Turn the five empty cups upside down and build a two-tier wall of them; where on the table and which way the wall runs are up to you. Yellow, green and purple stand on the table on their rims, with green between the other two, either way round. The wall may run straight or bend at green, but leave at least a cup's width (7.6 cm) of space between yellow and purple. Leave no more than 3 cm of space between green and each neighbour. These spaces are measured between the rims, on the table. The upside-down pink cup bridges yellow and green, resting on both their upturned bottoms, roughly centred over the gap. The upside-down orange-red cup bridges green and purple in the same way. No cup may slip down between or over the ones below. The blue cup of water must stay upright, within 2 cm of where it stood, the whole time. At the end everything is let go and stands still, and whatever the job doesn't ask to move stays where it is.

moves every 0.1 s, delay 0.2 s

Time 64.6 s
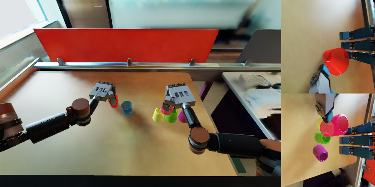C544 R543643373504599510454510412040e618616293 L451663401499600505466495594054e384605305 E500545

R499500498500500500527
R499500500500500500515
R500500500500500500506
hold
hold
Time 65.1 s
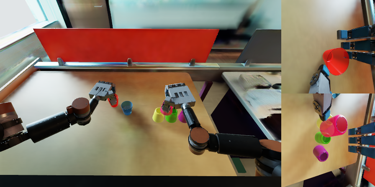C544 R543643373504599510453510412086e618616293 L450663401499600505466495594049e384604305 E500545

R499500498 L500485500
R498500497 L500470500
R499486498 L500456501
R500471500 L500446501501500499500
R498457500501500502500 L507446494500499491500
R497448499500500504500 L514450487499499485500
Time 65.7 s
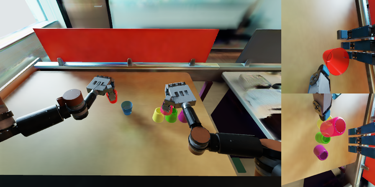C544 R543639372504599509453510412086e618615293 L451648401499600505466495594049e379598308 E500545

R493462496499501512500 L517467483499499482500e490511493
R490477494499501520500e500512490 L520483480499498479500e496527487
R491488493499501521500e502517485 L520490478497497477500
R491494492499501522500 L521490478497498478500
R491495492498501521500 L521490478498498479500
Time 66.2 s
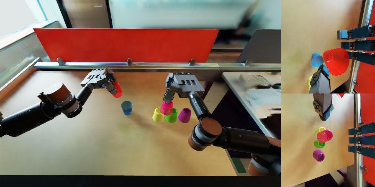C544 R539620370482598509451499413087e617614294 L459629392532595503464509593049e373599307 E500545

R491495493498501521500 L521490478498498478500
R490494493499501521500 L521490478498498478500
R492495492498501520500 L521490477498498478500
R491495492498501521500 L522490477498499478500
R491495493499501521500 L522490478498498479500
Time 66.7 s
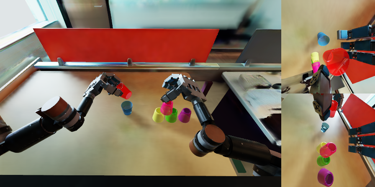C544 R533616366443581508455477414087e618622286 L471622380569572502468528591049e377612299 E500545

R491496493499501520500 L522490478497498478500e519517484
R491496492498501520500 L522490477497499478500e520515484
R490495492498501521500 L522490477498498479500
R490495493498501521500 L522491478498498479500
R490496493498501520500 L519492480498499482500
